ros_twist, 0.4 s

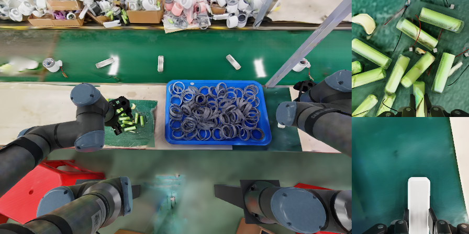R 361 -505 15, 0 0 -100, -30 -95 0, 27. L 309 270 21, 0 0 -100, -86 -52 0, 14. Camera 76 -1 755, 36 1 -93, 0 -100 -1

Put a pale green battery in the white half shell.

right_twist: {linear: {x: 0.000, y: 0.000, z: 0.000}, angular: {x: 0.00, y: 0.00, z: 0.00}}
right_gripper: {position: 0.000}
left_twist: {linear: {x: 0.074, y: -0.036, z: 0.115}, angular: {x: 0.00, y: 0.00, z: 0.23}}
left_gripper: {position: 0.000}
